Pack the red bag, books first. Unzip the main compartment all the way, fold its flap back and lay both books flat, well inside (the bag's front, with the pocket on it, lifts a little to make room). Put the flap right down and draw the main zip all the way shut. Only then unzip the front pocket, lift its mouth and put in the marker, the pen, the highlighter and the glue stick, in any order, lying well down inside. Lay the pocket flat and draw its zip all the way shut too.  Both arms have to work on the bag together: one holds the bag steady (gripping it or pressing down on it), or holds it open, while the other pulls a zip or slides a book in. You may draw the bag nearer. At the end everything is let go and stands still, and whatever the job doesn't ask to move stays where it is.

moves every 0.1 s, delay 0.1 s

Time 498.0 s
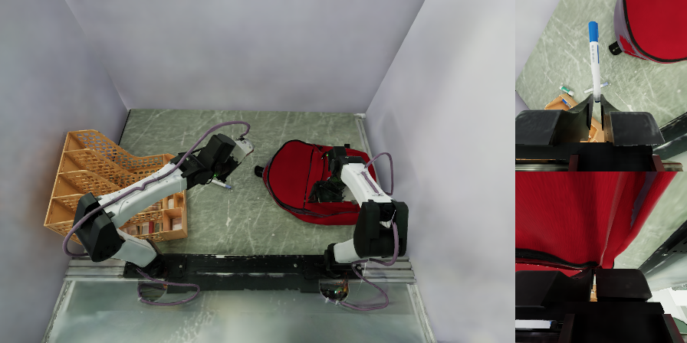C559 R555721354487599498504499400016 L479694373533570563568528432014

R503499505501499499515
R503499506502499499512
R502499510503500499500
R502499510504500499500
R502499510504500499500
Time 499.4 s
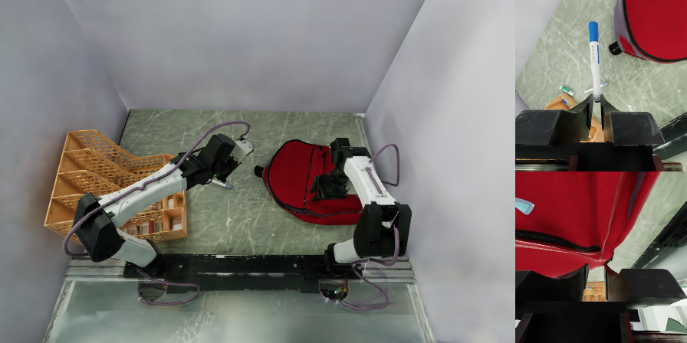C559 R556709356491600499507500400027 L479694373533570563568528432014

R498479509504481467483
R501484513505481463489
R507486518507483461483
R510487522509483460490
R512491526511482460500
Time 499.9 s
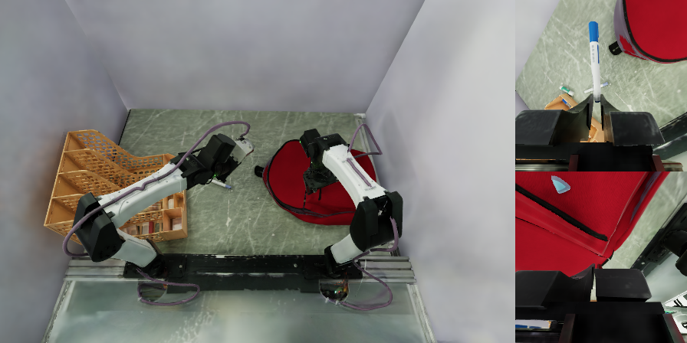C559 R552707359535594505537491408000 L479694373533570563568528432014

R512495530512480460500
R513498534513479460500
R511499537514478461500
R508496532513483472500
R507493523510489483500
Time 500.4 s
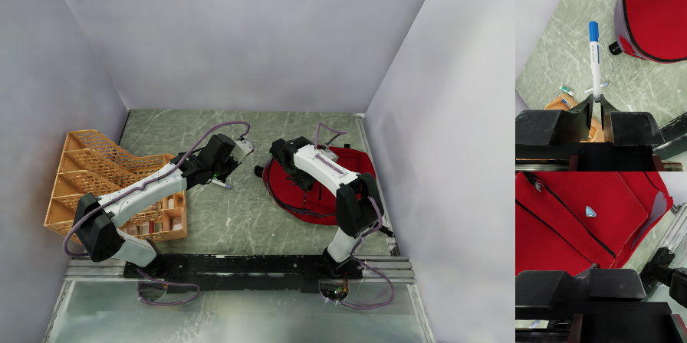C559 R555711366566571524553478418000 L479694373533570563568528432014

R506490516508495491500
R504490512506497495500
R502491509505498496500
R501492508504498497500
R500493506504499498500
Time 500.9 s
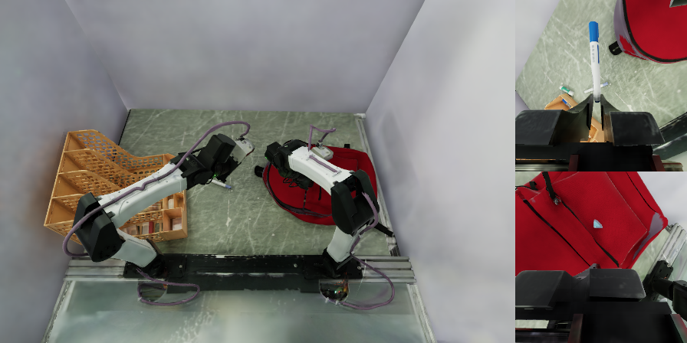C559 R556710368570566528554478419000 L479694373533570563568528432014

R499495505503499500500
R498496504
R497497503
R497497502
R497497501
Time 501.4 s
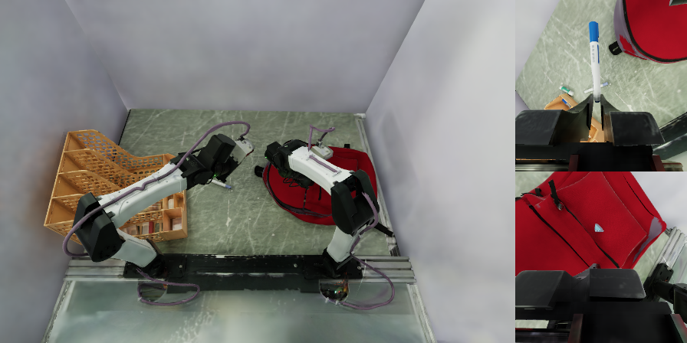C559 R557709369570565530554478419000 L479694373533571563568528432014

R498497501
R498497501
R498498501
R498498500
hold
hold
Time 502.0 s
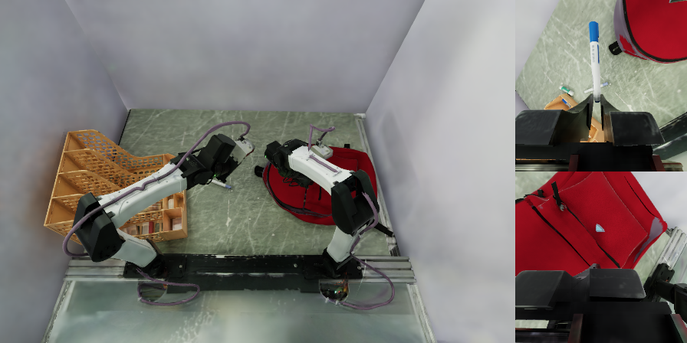C559 R556709370570565530555480419000 L479694373533571563568528432014

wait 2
R505508500502506499500
R510517500504511498500
R515524500506516496500
R519530499506519494500
R522533497505520492500
R525532494505520491500
R527524492504516491500
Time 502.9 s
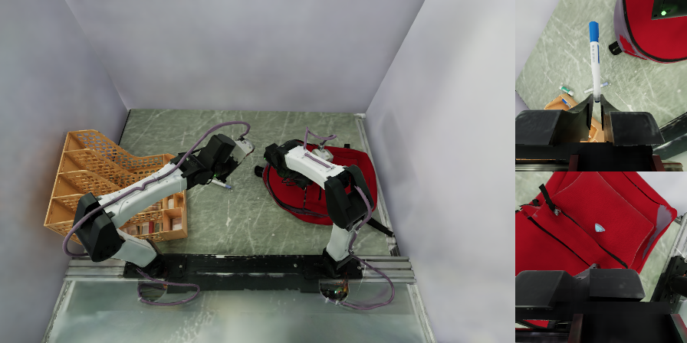C559 R558716372575561524538489408000 L479694373533571563568528432014

R527518490502513491500
R527510490499509492500
R525505490497506493500
R524502489495504493500
R522499488494502493500
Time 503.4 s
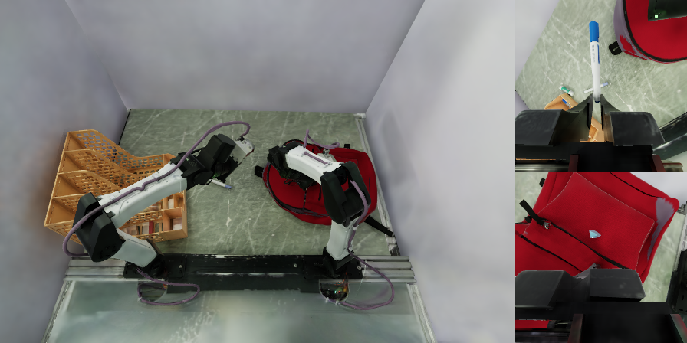C559 R562717372578559521530494405000 L479694373533571563568528432014

R523499488495502494500
R525500487495501494500
R525501487494501494500
R523503489495501495500
R521505491495501495500
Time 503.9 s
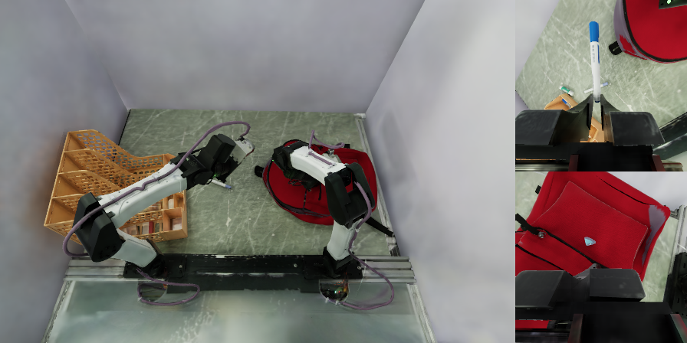C559 R565715371579558520529493405000 L479694373533571563568528432014

R523506490495501495500
R524506490495501495500
R523506490495501494500
R520506490494501494500
R518507490494501493500
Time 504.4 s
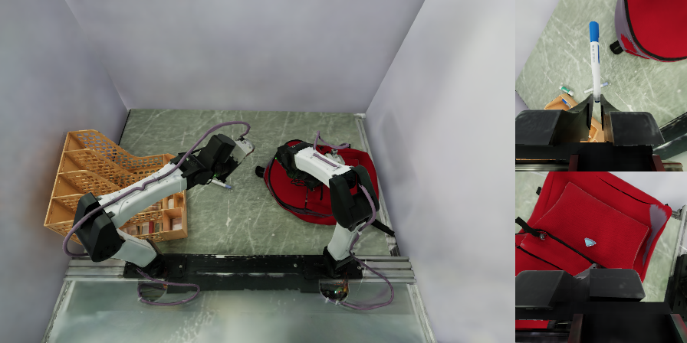C559 R567715371578559521530494405000 L479694373533571563568528432014

R518507490494501493500
R518507490494501493500
R516506490494501494500
R512506491494502496500
R506506492495501498500
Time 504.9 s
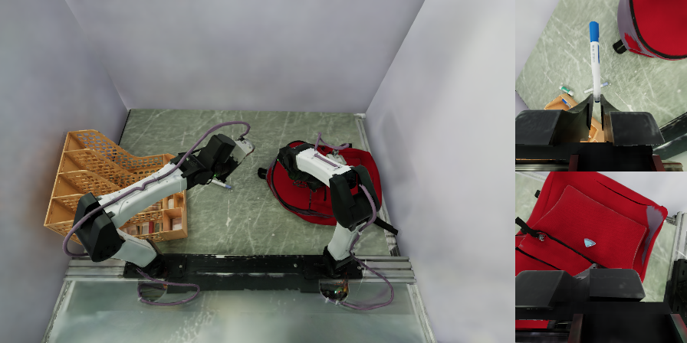C559 R570715371581556520529492405000 L479694373533571563568528432014

R505506492495501499500
R505506492495501499500
R504505493495501499500
R502505494496501500500
R500505494496501501500
